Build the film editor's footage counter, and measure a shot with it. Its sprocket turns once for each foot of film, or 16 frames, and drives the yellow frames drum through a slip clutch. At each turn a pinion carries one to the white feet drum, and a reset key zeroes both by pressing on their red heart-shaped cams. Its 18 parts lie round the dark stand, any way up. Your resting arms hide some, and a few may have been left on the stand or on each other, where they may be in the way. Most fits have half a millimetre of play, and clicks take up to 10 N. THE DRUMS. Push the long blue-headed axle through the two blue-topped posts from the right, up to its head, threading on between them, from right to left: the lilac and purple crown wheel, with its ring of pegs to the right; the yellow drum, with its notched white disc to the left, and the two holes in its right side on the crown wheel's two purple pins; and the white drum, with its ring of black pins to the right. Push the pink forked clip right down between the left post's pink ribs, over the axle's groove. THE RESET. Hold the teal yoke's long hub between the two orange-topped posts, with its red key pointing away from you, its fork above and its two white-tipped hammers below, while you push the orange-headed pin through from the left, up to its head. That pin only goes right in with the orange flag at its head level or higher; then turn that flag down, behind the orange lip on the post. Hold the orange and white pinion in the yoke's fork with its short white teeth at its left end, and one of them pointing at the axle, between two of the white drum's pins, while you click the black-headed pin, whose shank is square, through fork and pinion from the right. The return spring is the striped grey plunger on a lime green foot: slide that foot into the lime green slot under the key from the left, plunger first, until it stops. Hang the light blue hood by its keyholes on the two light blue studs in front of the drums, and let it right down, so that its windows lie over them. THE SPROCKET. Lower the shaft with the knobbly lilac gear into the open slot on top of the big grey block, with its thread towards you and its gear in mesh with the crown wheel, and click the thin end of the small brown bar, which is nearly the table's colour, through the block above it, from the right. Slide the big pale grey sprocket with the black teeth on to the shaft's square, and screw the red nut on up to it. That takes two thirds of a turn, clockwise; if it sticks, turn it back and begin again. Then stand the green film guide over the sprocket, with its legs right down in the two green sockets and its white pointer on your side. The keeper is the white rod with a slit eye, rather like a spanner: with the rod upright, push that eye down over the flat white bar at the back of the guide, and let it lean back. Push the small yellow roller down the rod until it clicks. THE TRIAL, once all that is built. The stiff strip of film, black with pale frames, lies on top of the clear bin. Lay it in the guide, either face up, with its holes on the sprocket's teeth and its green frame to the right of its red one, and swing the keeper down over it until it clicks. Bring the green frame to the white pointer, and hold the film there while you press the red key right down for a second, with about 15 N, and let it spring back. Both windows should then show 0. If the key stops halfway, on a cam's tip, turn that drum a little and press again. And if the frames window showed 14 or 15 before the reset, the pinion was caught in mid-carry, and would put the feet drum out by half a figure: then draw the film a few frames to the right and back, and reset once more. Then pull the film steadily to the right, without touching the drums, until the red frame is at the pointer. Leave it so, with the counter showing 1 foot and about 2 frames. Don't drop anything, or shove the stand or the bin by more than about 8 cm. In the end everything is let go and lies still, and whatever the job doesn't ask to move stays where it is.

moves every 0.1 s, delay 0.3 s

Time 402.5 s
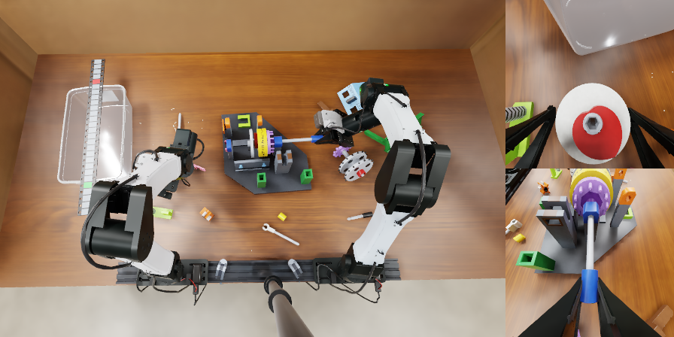C573 R549698339430571496496502600020 L427722312444582508518502598098

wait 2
L500500502501500500460
L500499502501500500460
L500499501500500500460
L500499501501500500460
L500499501501500500460
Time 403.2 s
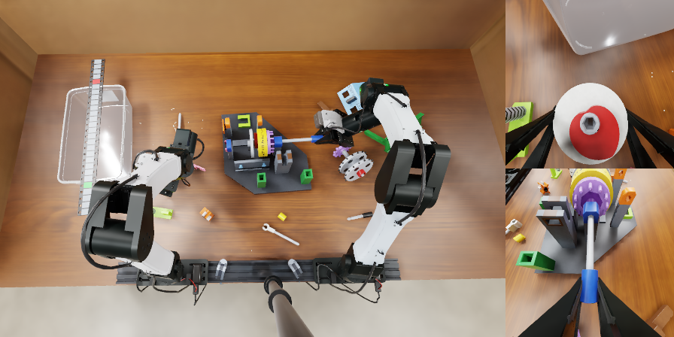C573 R549698339430571496496502600020 L427722312444582509518502598084

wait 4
L501489498499500500490
L501478495497500499490
L508469499499500494490
L516461509505500490490
L526462515508500483490
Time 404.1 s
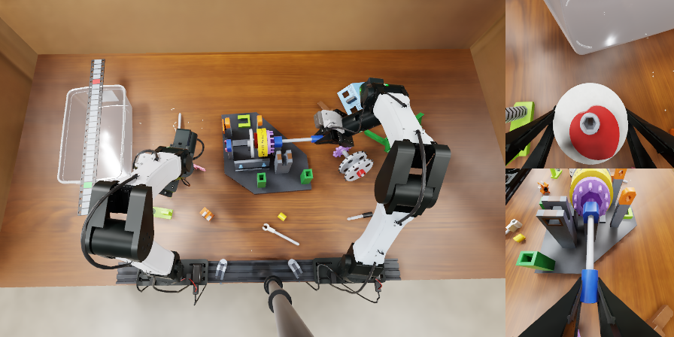C573 R549698339430571496496502600020 L427722311444583506518505598084

L533466515507499478490
L537469515506499475490
L539470514506499473490
L540469514507499473490
L540468513507498472490
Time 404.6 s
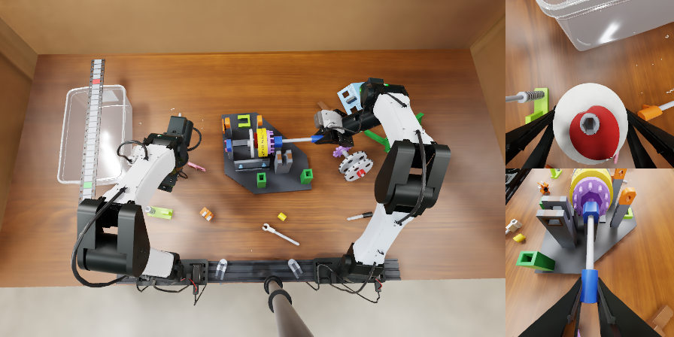C573 R549698339430571496496502600020 L436709313461592506518502598084

L541469513507498472490
L541469513506499472490
L541469512505499471490
L541469512505499471490
L541471511505498471490
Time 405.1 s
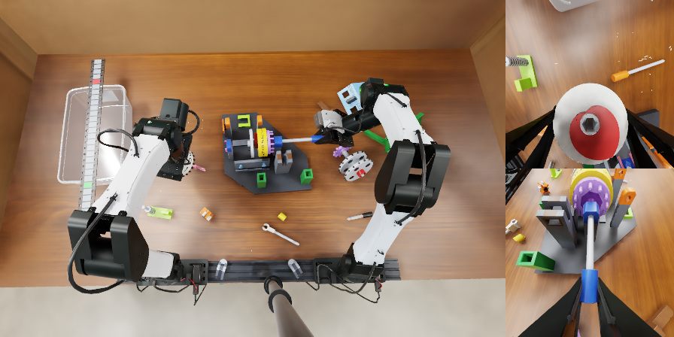C573 R549698339430571496496502600020 L451699319493599510517491598084

L542473510504499471490
L542474510503499470490
L542474510503499470490
L542476511503499470490
L542477512503499469490
